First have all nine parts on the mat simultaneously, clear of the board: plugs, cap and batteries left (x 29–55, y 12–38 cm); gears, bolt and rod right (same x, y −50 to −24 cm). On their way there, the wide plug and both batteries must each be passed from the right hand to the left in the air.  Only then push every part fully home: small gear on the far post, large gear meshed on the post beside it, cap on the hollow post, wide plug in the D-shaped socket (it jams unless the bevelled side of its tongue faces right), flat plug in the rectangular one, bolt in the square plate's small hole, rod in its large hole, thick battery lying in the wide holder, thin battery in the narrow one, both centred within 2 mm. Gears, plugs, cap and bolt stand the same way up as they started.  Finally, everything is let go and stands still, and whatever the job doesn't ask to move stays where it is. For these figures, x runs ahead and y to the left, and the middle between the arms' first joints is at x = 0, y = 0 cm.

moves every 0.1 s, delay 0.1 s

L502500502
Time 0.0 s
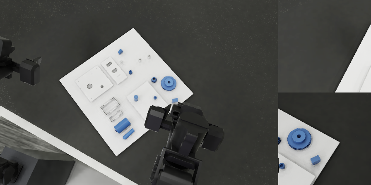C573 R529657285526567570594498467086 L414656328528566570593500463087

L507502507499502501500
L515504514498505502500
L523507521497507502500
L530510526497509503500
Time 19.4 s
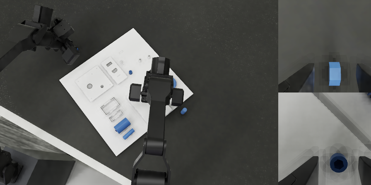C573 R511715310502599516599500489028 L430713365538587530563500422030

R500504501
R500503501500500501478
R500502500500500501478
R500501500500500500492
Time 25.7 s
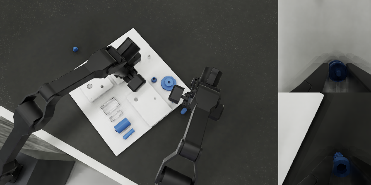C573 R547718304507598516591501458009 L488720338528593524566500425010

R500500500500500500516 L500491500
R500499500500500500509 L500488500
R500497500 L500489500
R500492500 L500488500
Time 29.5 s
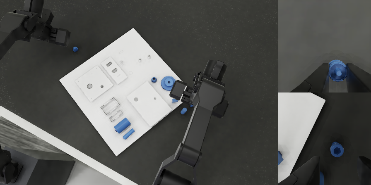C573 R546706304507598516591500459027 L408712373507593535597501477010

hold
hold
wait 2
R499500500500501501500
R499501500500503500500
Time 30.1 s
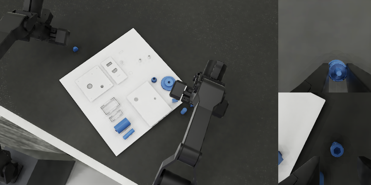C573 R546706304507598516591500458027 L409712373507593535597501477010

R496501501499506500500
R493502502499510500500
R492502502499513499500
R491504502498515498500
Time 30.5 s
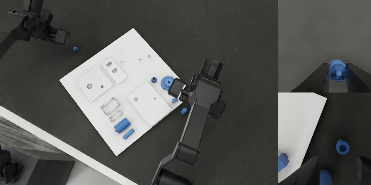C573 R544707305510599514585499447027 L409712373507593535597501477010

R489504502498517498500
R487503502499519498500
R487502502500520497500
R487503502500521496500
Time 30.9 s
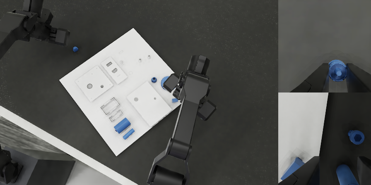C573 R539708306517598508569495428027 L409712373507593535597501477010

R486503503501522496500
R485502503502522495500
R486501502503521495500
R487501502503520494500
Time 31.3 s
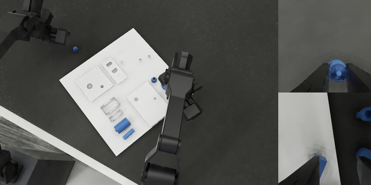C573 R533709307526596504544492411027 L409712373507593535597501477010

R487501502504520495500
R488500502505519494500
R488500502505517495500
R490501501504514495500
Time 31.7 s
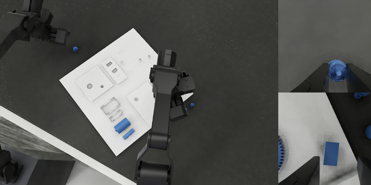C573 R528709308535594502519495402027 L409712373507593535597501477010

R491501502504512496500
R493500502504510496500
R495499501503508497500
R497499501502504499500
